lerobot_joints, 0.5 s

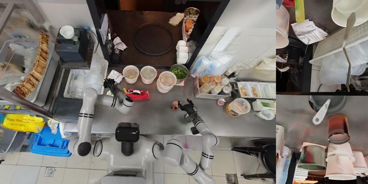R joints -31 83 -56 -121 -85 -59 -35, 334 -372 200, 84 23 -50, -30 95 -7, 62. L joints -100 -86 156 95 127 113 -132, 468 189 235, 71 54 -45, -61 79 -2, 8. Camera -35 -42 1185, 40 0 -92, 3 -100 2
{"right_j1.pos": -30.6, "right_j2.pos": 83.2, "right_j3.pos": -56.2, "right_j4.pos": -120.9, "right_j5.pos": -85.3, "right_j6.pos": -58.9, "right_j7.pos": -34.9, "right_grip.pos": 99, "left_j1.pos": -100.3, "left_j2.pos": -85.6, "left_j3.pos": 155.8, "left_j4.pos": 94.8, "left_j5.pos": 127.5, "left_j6.pos": 113.0, "left_j7.pos": -131.8, "left_grip.pos": 13}

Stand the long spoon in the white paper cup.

{"right_j1.pos": -30.6, "right_j2.pos": 83.2, "right_j3.pos": -56.2, "right_j4.pos": -120.9, "right_j5.pos": -85.3, "right_j6.pos": -58.9, "right_j7.pos": -34.9, "right_grip.pos": 100, "left_j1.pos": -97.2, "left_j2.pos": -92.0, "left_j3.pos": 161.7, "left_j4.pos": 93.2, "left_j5.pos": 130.4, "left_j6.pos": 110.4, "left_j7.pos": -137.9, "left_grip.pos": 0}
